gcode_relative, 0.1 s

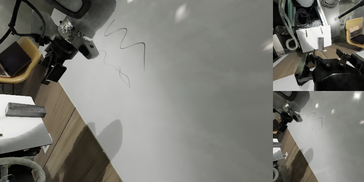R 347 18 265, -8 28 -96, 16 95 27, 89. Camera 138 -455 501, 84 49 -24, 53 -66 53

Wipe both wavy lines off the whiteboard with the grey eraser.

G91 G1 X1.5 Y3.8 Z-12.6 A-0.9 B3.6 C0.5 S89.0
